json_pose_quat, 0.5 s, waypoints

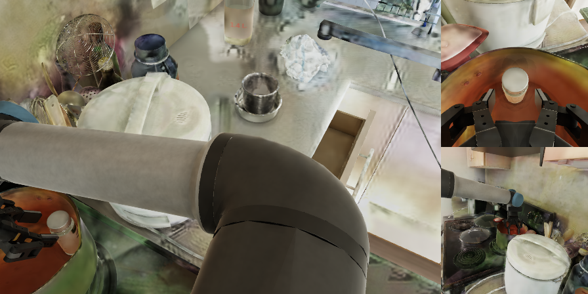R 697 121 321, -18 -56 -81, -96 29 1, 54. Camera 266 247 905, 32 -58 -75, -88 -48 0
{"arm": {"position": [0.697, 0.121, 0.321], "rotation": [0.252, 0.566, -0.764, 0.183], "gripper": 0.054}}

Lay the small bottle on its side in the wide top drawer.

{"arm": {"position": [0.688, 0.092, 0.284], "rotation": [0.251, 0.570, -0.761, 0.184], "gripper": 0.050}}
